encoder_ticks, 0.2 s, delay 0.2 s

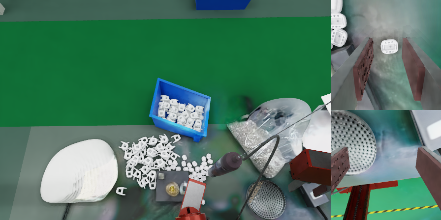R joints 160 -78 -113 -61 42 138 34, 396 -302 100, -26 5 -97, -20 -98 0, 59. L joints -130 -112 162 -78 -35 106 27, 335 16 27, -2 -5 -100, -94 33 0, 26. Camera 371 68 739, 38 1 -92, -1 -100 -1
3873,1164,766,1359,2526,3618,2436,59,571,775,3887,1156,1655,3254,2354,26

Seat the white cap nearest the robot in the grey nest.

3873,1164,766,1359,2526,3619,2435,60,596,769,3876,1163,1684,3257,2365,11
